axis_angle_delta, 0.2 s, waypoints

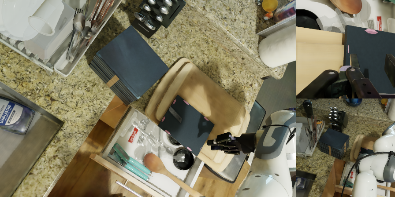R 460 -373 99, -5 59 -81, 42 75 52, 37. Camera 425 240 1000, 19 -35 -92, 3 -93 36

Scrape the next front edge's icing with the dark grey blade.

position: -1.9 0.6 0.9; rotation: -0.26 0.93 -0.24 4.3; gripper: 3.6
